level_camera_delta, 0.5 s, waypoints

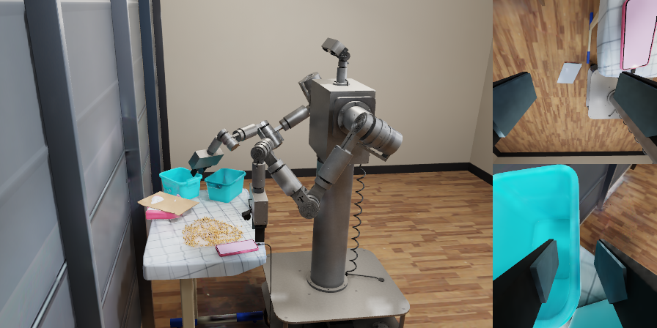R -242 778 2010, -48 80 35, 70 11 71, 38. L 40 727 1319, 0 100 0, -9 0 100, 82. Camera 885, 0 34 94, 100 0 0

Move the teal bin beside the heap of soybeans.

R494515504500500500462 L501502501500500500500
